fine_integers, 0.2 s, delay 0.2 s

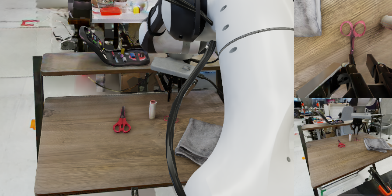R 742 -9 56, 4 0 -100, 43 90 1, 27. Camera -254 204 704, 83 -10 -54, -9 -99 5
74184,-943,5634,6853,30295,112,2669

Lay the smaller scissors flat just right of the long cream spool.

70462,-949,12005,6837,30679,-33,7069
